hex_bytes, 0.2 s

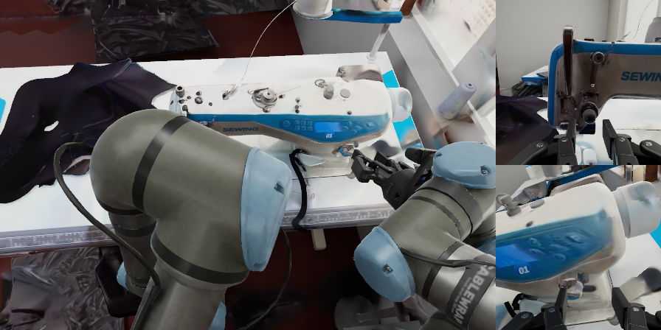R 280 616 346, -20 53 82, 96 26 6, 53. L -73 643 329, -6 8 100, 100 -5 6, 33. Camera 764, 3 89 46, 100 -4 0

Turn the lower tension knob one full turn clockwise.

7E076C8258C78828E46767FF8057FC7FE7F77FDA01
